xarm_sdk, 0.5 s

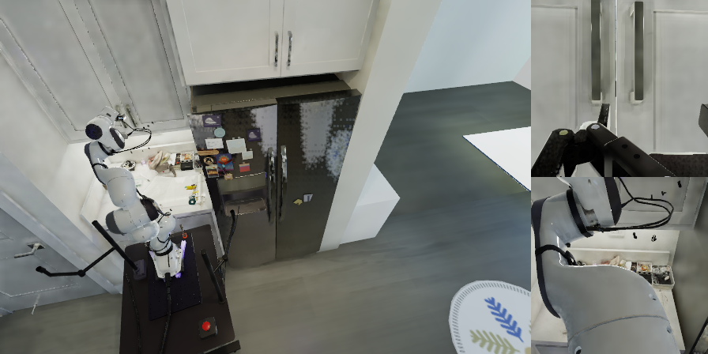R 505 52 723, 94 -5 -34, 5 100 0, 80. Camera -940 -346 1503, 65 -24 -72, -34 -94 0
arm.set_servo_cartesian([504.8, 51.7, 723.2, 179.4, 70.2, 176.3])
arm.set_gripper_position(744)

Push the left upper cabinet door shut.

finish()
